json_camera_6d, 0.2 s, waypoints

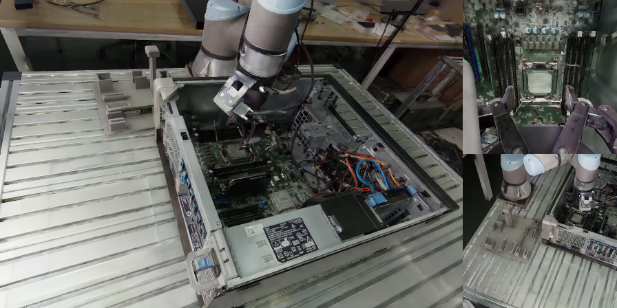R 13 -44 588, -21 65 73, -35 -75 57, 68. Camera 486, 20 -65 -73
{"arm": {"position": [0.013, -0.044, 0.588], "rotation": [-0.914, 0.138, -0.381, -0.350, -0.745, 0.568], "gripper": 0.068}}

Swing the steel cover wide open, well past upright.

{"arm": {"position": [0.009, -0.043, 0.587], "rotation": [-0.914, 0.139, -0.380, -0.349, -0.746, 0.568], "gripper": 0.068}}
